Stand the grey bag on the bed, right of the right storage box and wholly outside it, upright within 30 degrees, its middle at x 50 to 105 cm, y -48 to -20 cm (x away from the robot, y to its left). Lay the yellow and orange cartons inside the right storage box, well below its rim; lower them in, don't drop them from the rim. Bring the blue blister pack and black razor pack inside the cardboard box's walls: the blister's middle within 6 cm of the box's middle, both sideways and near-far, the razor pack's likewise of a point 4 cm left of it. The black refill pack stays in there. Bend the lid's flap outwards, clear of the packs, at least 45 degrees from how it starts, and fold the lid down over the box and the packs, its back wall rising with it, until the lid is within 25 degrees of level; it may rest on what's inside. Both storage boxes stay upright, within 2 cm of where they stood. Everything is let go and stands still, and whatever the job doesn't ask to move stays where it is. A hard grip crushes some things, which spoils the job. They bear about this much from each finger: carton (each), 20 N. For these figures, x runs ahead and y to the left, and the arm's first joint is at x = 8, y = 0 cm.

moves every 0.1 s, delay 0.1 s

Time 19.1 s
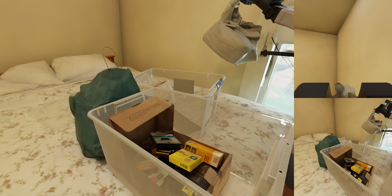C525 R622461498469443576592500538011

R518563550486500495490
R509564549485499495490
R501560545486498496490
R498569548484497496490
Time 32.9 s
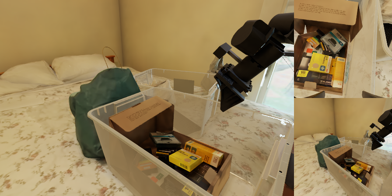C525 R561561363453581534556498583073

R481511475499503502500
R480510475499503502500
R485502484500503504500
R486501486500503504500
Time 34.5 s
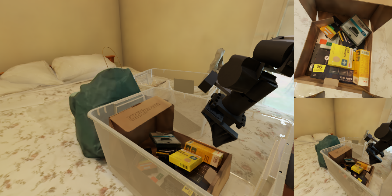C525 R551576343458585530554497584073

R494492500500502504500
R495491501500502504500
R495491501500502504500
R495490501500502504500
R495490501500502504500
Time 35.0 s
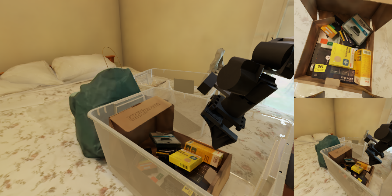C525 R550577342458586530555497584073

R496492502501502503500
R498495502
R499497502
hold
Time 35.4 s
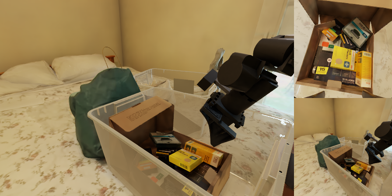C525 R549575342456584531556499583073

hold
hold
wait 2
R496506500503494497500
R492513501507488494500
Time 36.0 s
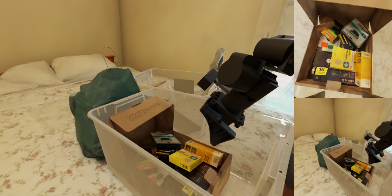C525 R548575342456584532556498583073

R490520503510483491500
R490524504512481490500
R489523505512479490500
R488520505512479490500
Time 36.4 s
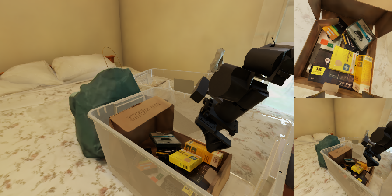C525 R546581343459585533544487589073

R487519505513478490500
R487520505513478490500
R488521505513478490500
R488520506513478490500
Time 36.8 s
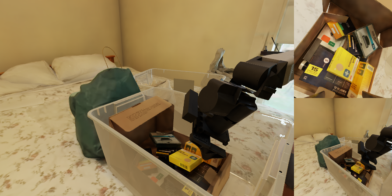C525 R542587344460585534524474593073

R488520506513478490495
R487520506513478490500
R488519506513479490500
R489517505512482491500
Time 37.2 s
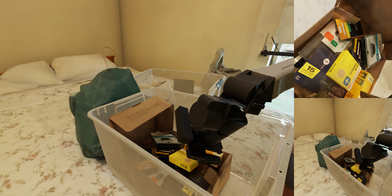C525 R538594345462585536502462592067

R491514505510484492500
R493509503507489495500
R493507503505490496500
R493507503505491497500
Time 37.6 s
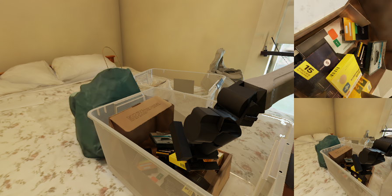C525 R537598346463585538486455588069

R493509502505491496500
R494511503506491495500
R494512502506491495500
R495509502505492496500
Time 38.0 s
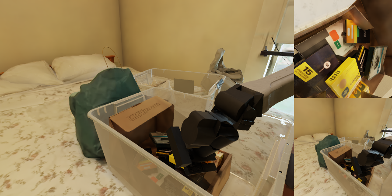C525 R535600347463584539480452585069

R496506501503494497500
R496503501502496499500
R497503501
R498503501
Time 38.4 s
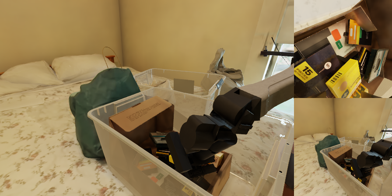C525 R534601347463584539474450582069

R499504501
R500504501
R501504501
R501504501
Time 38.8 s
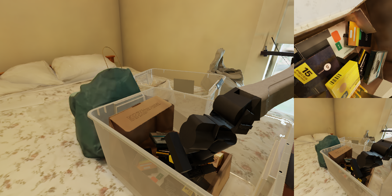C525 R533601347462584539473449582069

R502504501
R502504501
R502503501
R502503501
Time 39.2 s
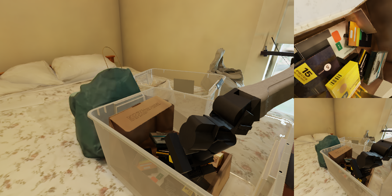C525 R533601347462584539472449582069

R502503501
R502503501
R502502500
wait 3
R498506501
R496511502
R497511502
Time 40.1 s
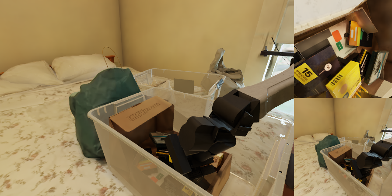C525 R533603347462584539472449582069

R498511504
R496508504
R495507505
R496506504
